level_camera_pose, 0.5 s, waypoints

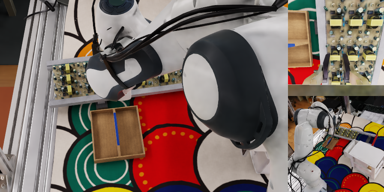R -50 827 577, -2 99 11, -18 -11 98, 22. Camera 892, 2 84 54, 100 -2 0
R488707394498599511482489598022

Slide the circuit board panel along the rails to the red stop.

R475699394498600510483490598022
